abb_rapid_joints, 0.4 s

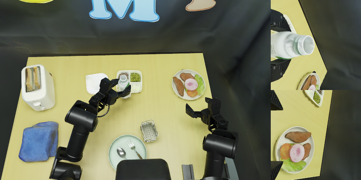R joints 4 -14 -20 -139 11 73 49, 484 -329 144, 78 24 -57, 29 -96 -1, 108. L joints -25 18 -15 -118 18 69 -17, 582 51 177, 70 -52 -50, -60 -80 0, 61. Camera 47 22 1205, 43 -3 -90, -4 -100 1
T_ROB_R: MoveAbsJ [3.9,-13.5,-19.9,-138.6,11.2,72.8,49.1], vmax, fine, tool0;
T_ROB_R: g_MoveTo 107.8;
T_ROB_L: MoveAbsJ [-25.0,18.2,-15.5,-118.1,18.0,68.9,-16.9], vmax, fine, tool0;
T_ROB_L: g_MoveTo 60.9;

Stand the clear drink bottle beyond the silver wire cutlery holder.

T_ROB_L: MoveAbsJ [-24.6,15.8,-20.8,-120.7,18.0,70.4,-15.9], vmax, fine, tool0;
T_ROB_L: g_MoveTo 54.5;
